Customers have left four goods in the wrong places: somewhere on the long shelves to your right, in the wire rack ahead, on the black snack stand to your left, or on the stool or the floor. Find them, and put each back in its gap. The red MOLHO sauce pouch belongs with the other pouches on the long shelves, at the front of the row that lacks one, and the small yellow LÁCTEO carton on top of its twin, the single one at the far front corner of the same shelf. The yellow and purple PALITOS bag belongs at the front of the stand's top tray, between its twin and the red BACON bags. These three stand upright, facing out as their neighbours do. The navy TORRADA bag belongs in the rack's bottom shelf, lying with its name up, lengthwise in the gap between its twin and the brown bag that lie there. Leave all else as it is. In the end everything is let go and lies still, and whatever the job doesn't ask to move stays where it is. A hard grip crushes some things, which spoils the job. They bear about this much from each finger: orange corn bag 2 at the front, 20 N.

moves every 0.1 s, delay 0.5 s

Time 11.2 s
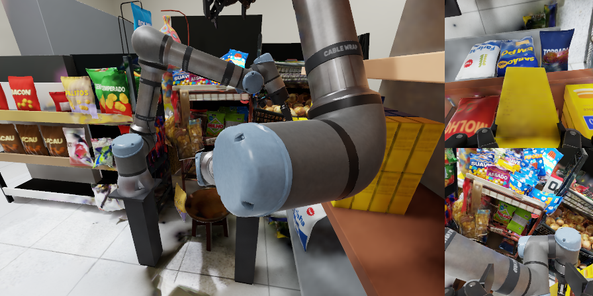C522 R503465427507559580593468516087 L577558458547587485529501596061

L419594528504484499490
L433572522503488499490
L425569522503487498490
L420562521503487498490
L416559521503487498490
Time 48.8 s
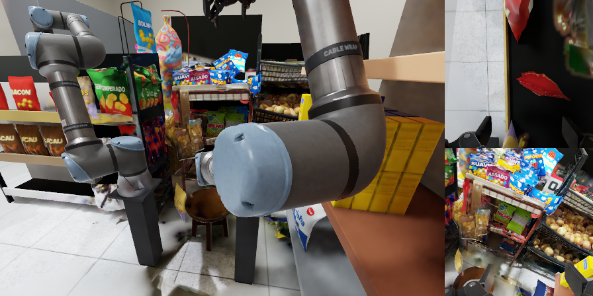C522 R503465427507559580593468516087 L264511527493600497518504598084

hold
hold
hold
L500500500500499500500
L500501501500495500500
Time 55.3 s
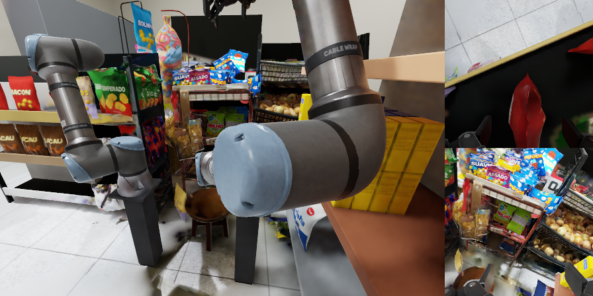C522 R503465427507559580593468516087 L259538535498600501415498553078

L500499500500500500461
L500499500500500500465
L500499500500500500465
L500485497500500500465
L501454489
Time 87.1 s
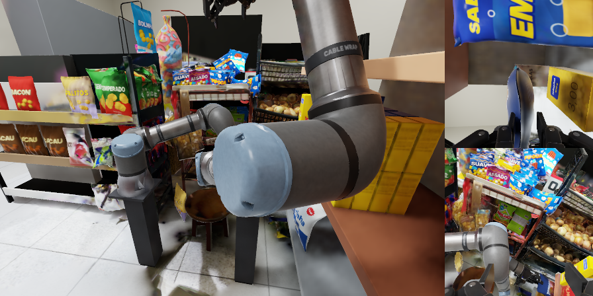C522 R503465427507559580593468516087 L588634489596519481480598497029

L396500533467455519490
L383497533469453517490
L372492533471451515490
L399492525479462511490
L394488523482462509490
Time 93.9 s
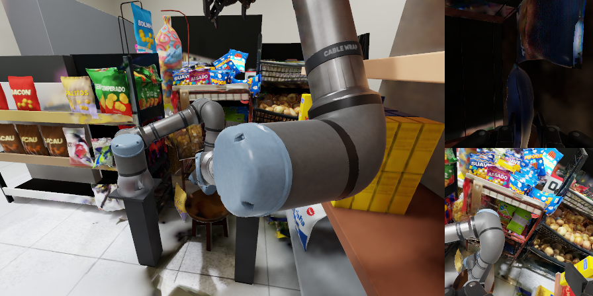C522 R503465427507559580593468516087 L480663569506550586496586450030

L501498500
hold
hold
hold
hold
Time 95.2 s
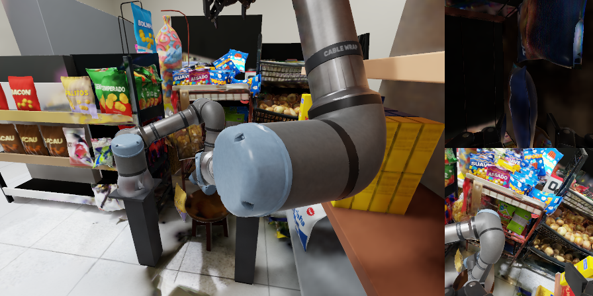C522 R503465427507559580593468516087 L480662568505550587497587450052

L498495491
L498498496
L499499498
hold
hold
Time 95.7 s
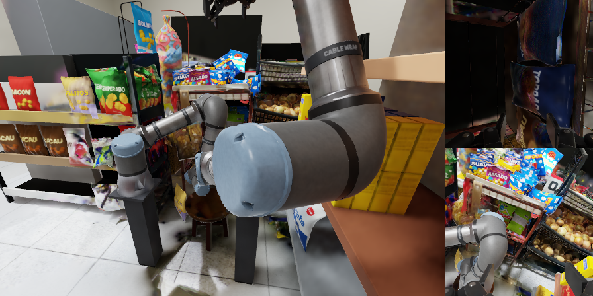C522 R503465427507559580593468516087 L479655554506550586497587450052

hold
hold
hold
hold
hold
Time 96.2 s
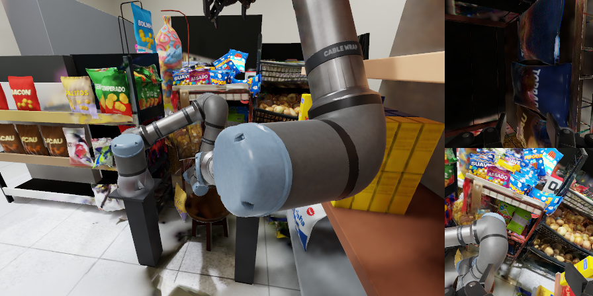C522 R503465427507559580593468516087 L479654552505550587496587450052

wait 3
L497504495496504505500
L490513480488512518500
L474525457476523535500
L452533430464534549500
L428536406456541557500
L436528420463533546500
L427522416463531541500
L436514430470524531500
L452508449478516521500
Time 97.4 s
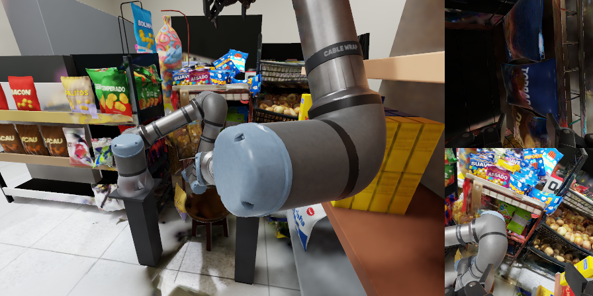C522 R503465427507559580593468516087 L477657548506558581481580444052

L468504467486510513500
L483501481493505507500
L492500491497503503500
L497499496
L499499498
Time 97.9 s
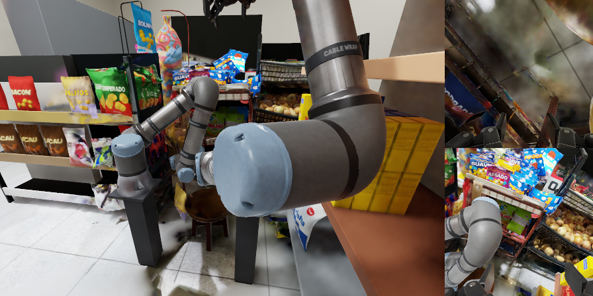C522 R503465427507559580593468516087 L458666524494585552430534437052

hold
hold
hold
hold
hold
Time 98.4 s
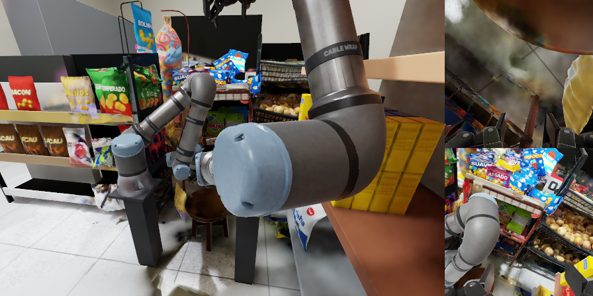C522 R503465427507559580593468516087 L451667518490589545424522439052

hold
hold
L495502500497500502500
L481505499490500505500
L463509495480501508500
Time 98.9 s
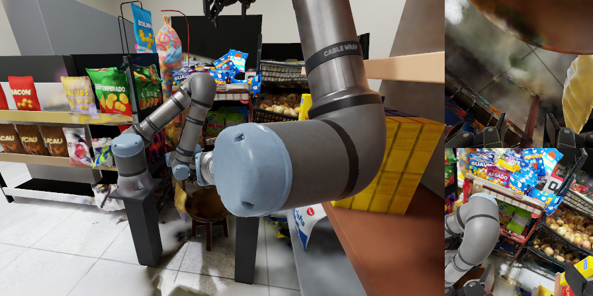C522 R503465427507559580593468516087 L452666518490589545424522439052

L447509490471503509500
L439507485464503507500
L440502481463503503500
L451498482469503500500
L467497486478502499500
L481497491487501498500
L490498494493500499500
L495499497497500499500
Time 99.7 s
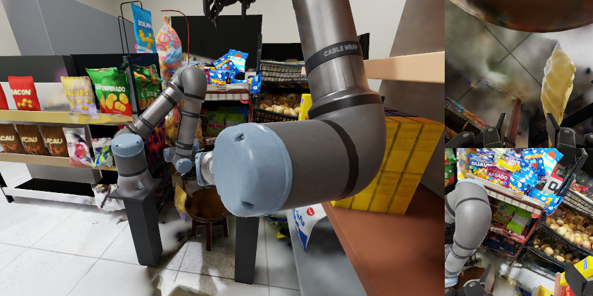C522 R503465427507559580593468516087 L442669516484594529422506438052

L498500498
hold
hold
hold
hold
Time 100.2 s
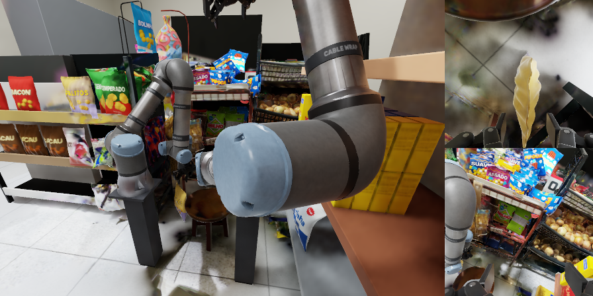C522 R503465427507559580593468516087 L431668512484599505421490440052

hold
L500500500500500501532
L500500500500500501532
L500500500500500501532
L500500501500500500532
L500500501500500500520
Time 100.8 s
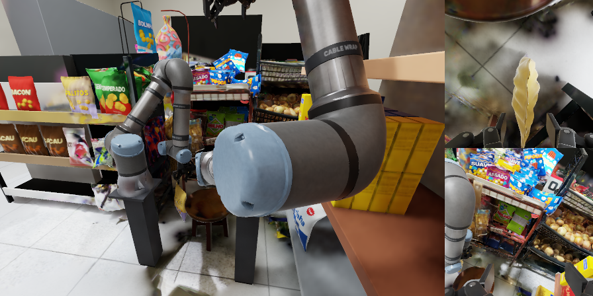C522 R503465427507559580593468516087 L430668512485599504420490440052

L500500501500500500505
hold
hold
hold
L500507501
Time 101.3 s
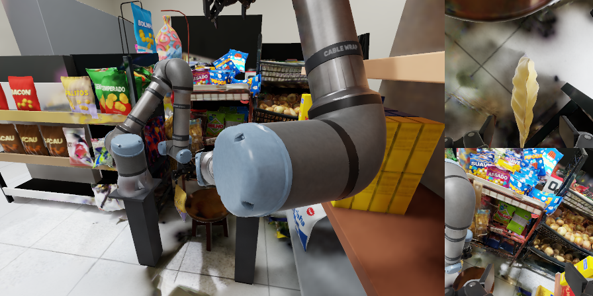C522 R503465427507559580593468516087 L430668512484599504421489440082

L498525503
L495549504500499500500
L489571503
L484581500500498500500
L483574497
L486554496
L490534496
L494518497
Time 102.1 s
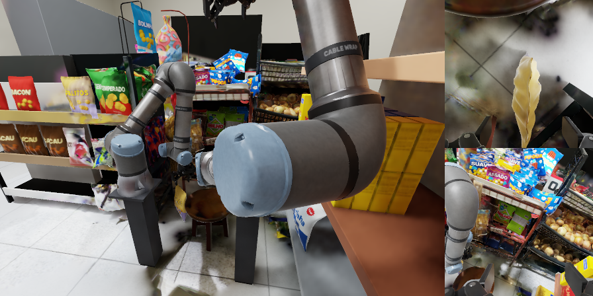C522 R503465427507559580593468516087 L430673513484599504421489440084

L497509498
L499504499
hold
L501498500
L501497501
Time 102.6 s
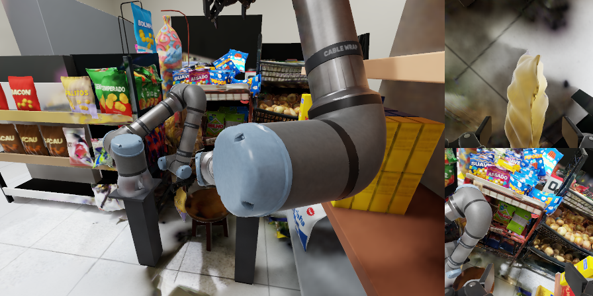C522 R503465427507559580593468516087 L426692513484599503422490439084

L501496501
L501497501
L501497501
hold
hold
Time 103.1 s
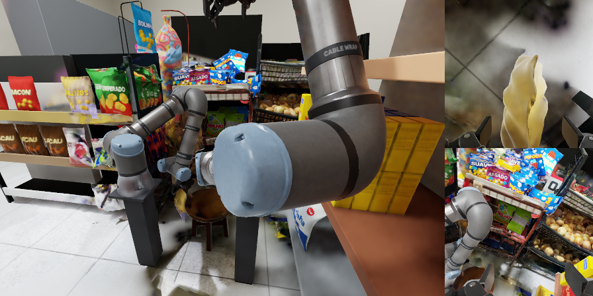C522 R503465427507559580593468516087 L425694512484599503422489439084

hold
hold
hold
L500501500500500500460
L500501500500500500460
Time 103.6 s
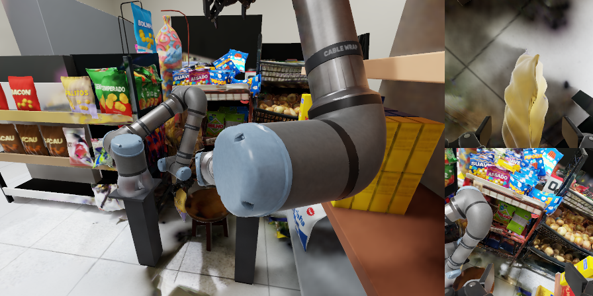C522 R503465427507559580593468516087 L426693512484599503422489439084

L500501500500500500460
hold
L500501499500500500472
L500500499500500500488
hold
hold
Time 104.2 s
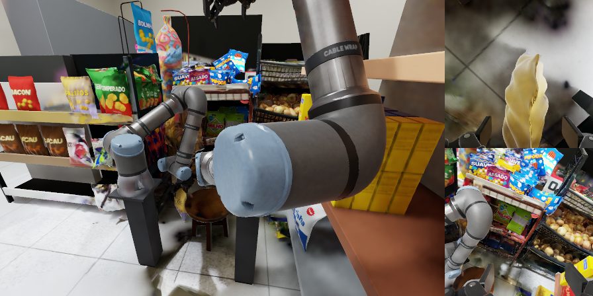C522 R503465427507559580593468516087 L426693512484599503422490439078

hold
L499500500500500500505
L500500500500500500505
L500500500500500500505
L500500500500500500505
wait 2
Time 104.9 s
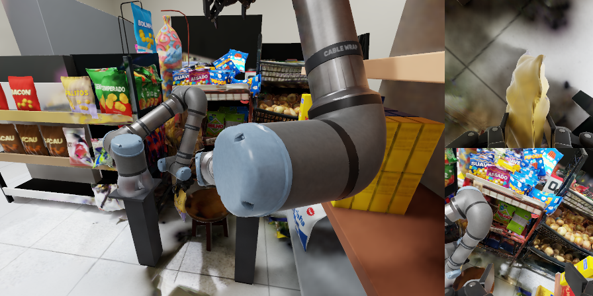C522 R503465427507559580593468516087 L426694512484599503422490439045

hold
hold
hold
hold
hold
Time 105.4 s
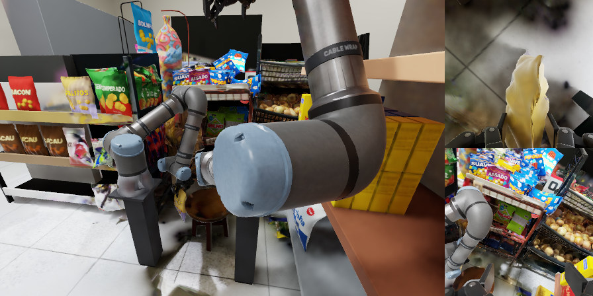C522 R503465427507559580593468516087 L426694512484599503422490439050

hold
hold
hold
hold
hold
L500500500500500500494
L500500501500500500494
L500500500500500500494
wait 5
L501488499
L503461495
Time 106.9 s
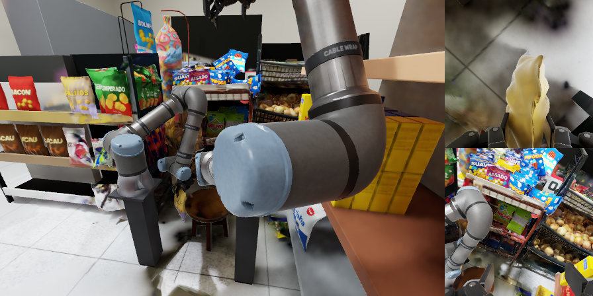C522 R503465427507559580593468516087 L426694512484599503422490439044

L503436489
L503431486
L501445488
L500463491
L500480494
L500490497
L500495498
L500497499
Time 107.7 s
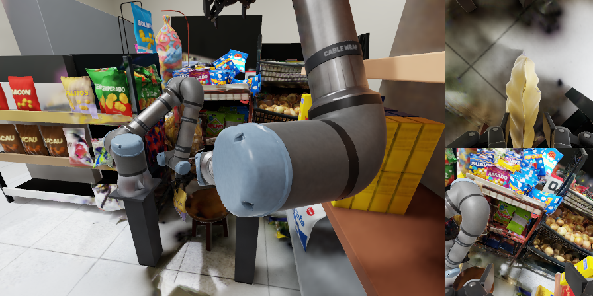C522 R503465427507559580593468516087 L426682511484599503422489439044

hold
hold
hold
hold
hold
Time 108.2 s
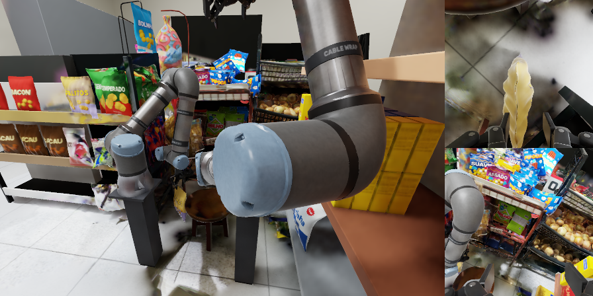C522 R503465427507559580593468516087 L426675509484599503422489439044

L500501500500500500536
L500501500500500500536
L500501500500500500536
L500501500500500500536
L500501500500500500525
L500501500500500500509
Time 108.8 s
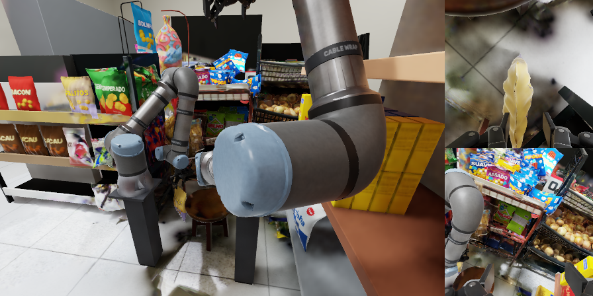C522 R503465427507559580593468516087 L426675509484599503422490439044

hold
hold
hold
hold
L501511503499499499500
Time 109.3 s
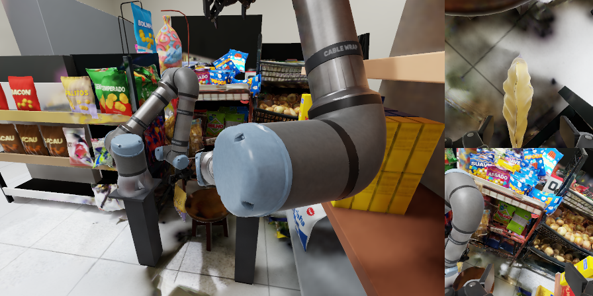C522 R503465427507559580593468516087 L426675509484599503422490439080

L501537509496499498500
L499564513494498496500
L497572513494498495500
L497559510495498496500
L497540506497499497500
L498522503
L498511501
L499505500
L499502500
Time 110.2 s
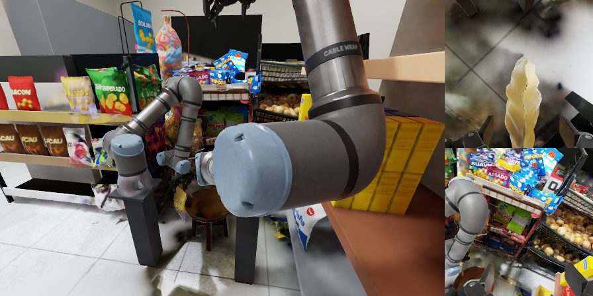C522 R503465427507559580593468516087 L426687511487599499422489438080

hold
hold
hold
hold
L500499500500500500466
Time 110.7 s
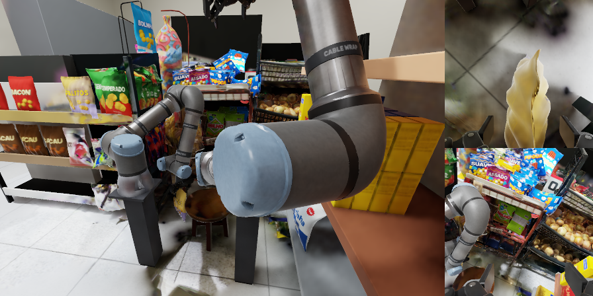C522 R503465427507559580593468516087 L426694512489599497422490438080

L500499500500500500466
L500499500500500500466
hold
L500499500500500500477
L500500500500500500493
hold
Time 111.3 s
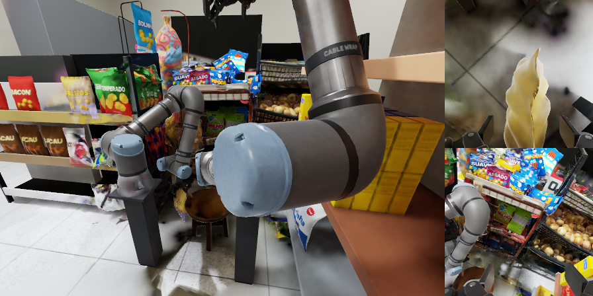C522 R503465427507559580593468516087 L426695512489599497422490438080

hold
L500500500500500500505
L500500500500500500505
L500500500500500500505
L500500500500500500505
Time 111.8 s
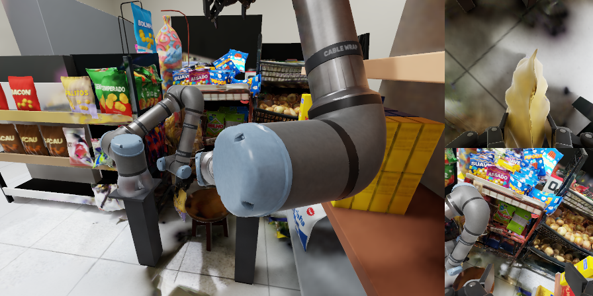C522 R503465427507559580593468516087 L426694512489599497422490438046

hold
hold
hold
hold
hold
hold
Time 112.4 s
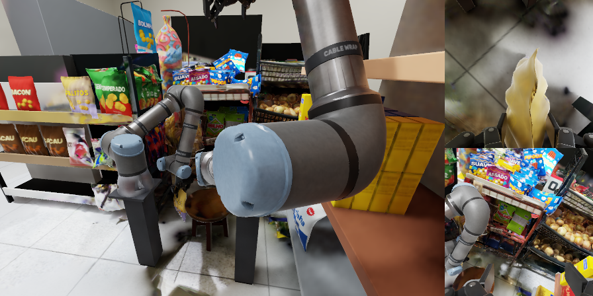C522 R503465427507559580593468516087 L426694512489599497422490438051

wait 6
L500500500500500500493
L500500500500500500493
L500500500500500500493
hold
hold
hold
hold
hold
L500498500
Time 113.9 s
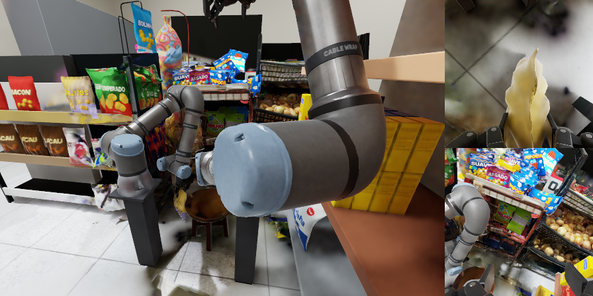C522 R503465427507559580593468516087 L426694512489599497422490438046

L500496500
L501494500
L501492499
L501491498
L501490498
L500492498
L500494499
L500497499
hold
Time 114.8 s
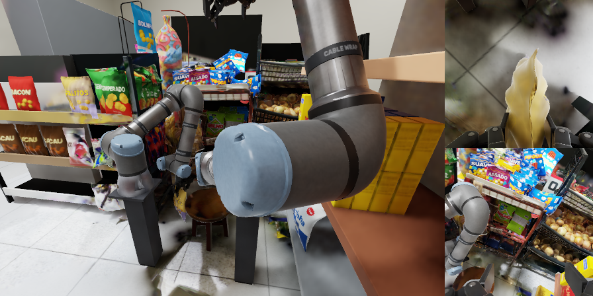C522 R503465427507559580593468516087 L426693512489599497422490438045

hold
hold
L501496499
L504486498500501501500
L506472496500502501500
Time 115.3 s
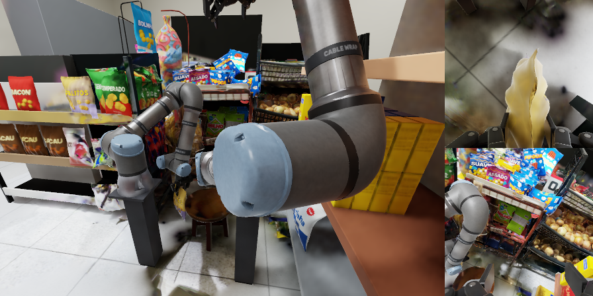C522 R503465427507559580593468516087 L426691512489599497422490438045

L508455493500503502500
L508439489500505503500
L506425482500506504500
L502417475500507504500
L496413468500508504500
L488415462500508505500
L480421458500509505500
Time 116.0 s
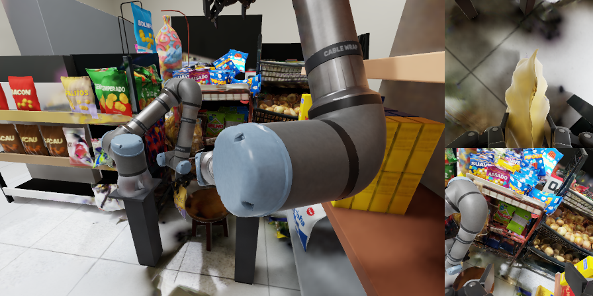C522 R503465427507559580593468516087 L427685511488599497422489439045

L474430457500508505500
L470442459500508504500
L469454463501507504500
L471466469501506503500
L477477477501504502500
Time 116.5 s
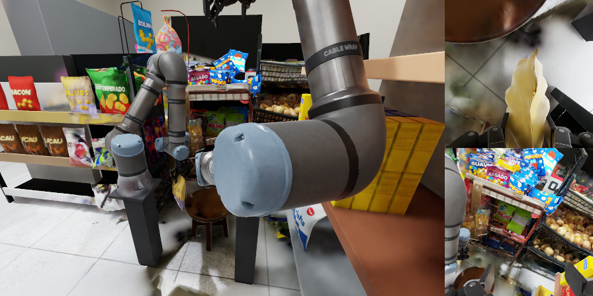C522 R503465427507559580593468516087 L428663504484599498418486444045

L484486485500503501500
L491492492
L495496496
L498498498
hold
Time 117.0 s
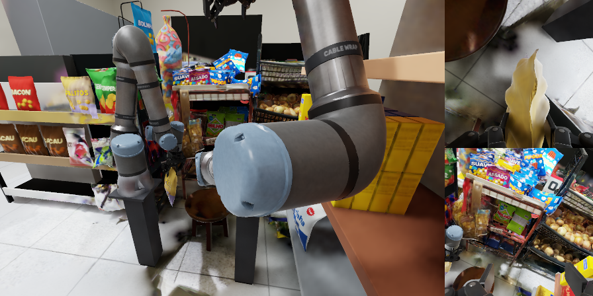C522 R503465427507559580593468516087 L420643491480598500414482451045

hold
hold
hold
hold
L501500501
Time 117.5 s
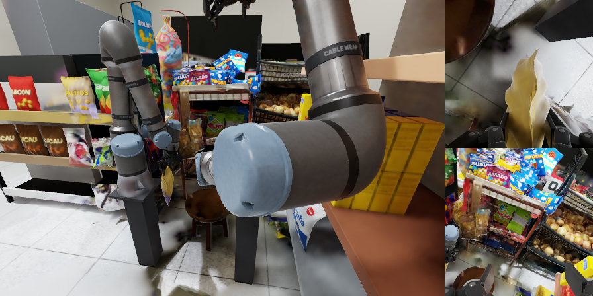C522 R503465427507559580593468516087 L417641489479598500414482453045

L504498503501498500500
L508494505501495500500
L514489508501492499500
L520482512501489499500
L525475515501486498500
L528466518500483498500
L530456520500480497500
L531446521500477497500
L530435521501475497500
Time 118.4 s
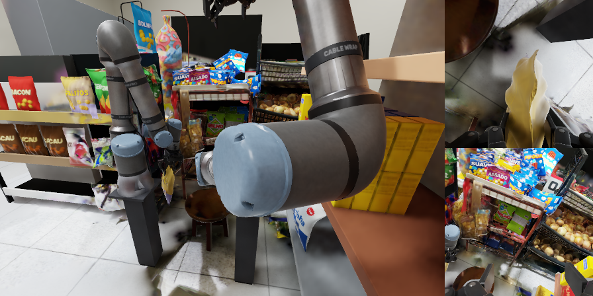C522 R503465427507559580593468516087 L418639489479598500415482450045

L527424520501473497500
L523413518501471496500
L517403514500470496500
L509393509500469496500
L500386503500468497500
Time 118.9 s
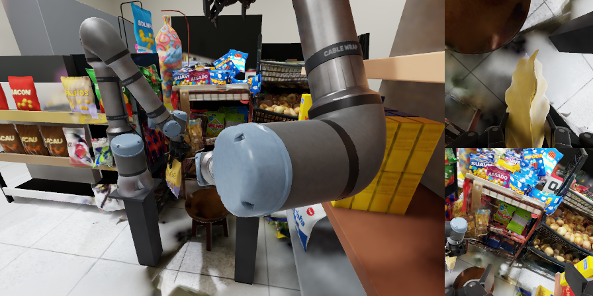C522 R503465427507559580593468516087 L426629494481598497425484436045

L490380495500467497500
L481376486499467497500
L471375477499467497500
L474404479499475498500
L468406472499475498500
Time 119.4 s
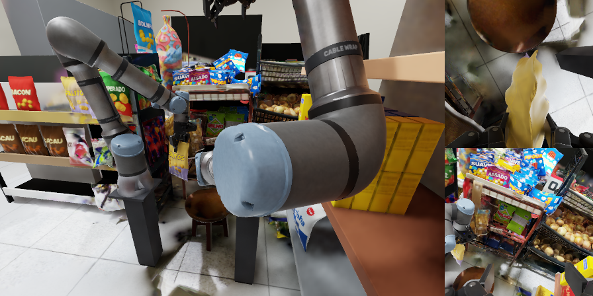C522 R503465427507559580593468516087 L433603500487599492447486417045

L461408465499475498500
L454404456499474498500
L447403447499473498500
L442407440498473498500
L441415436498474498500
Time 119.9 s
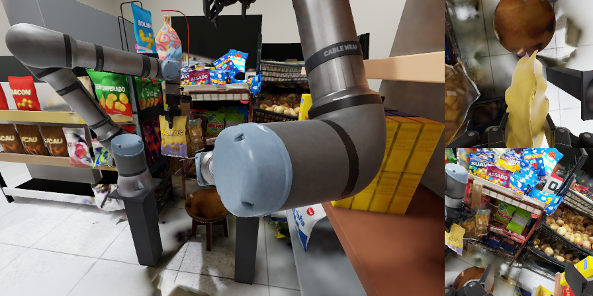C522 R503465427507559580593468516087 L428568496493599488476487404044

L441425434498476499500
L444436436498478499500
L449447440498481499500
L456458447499484499500
L465468456499487499500
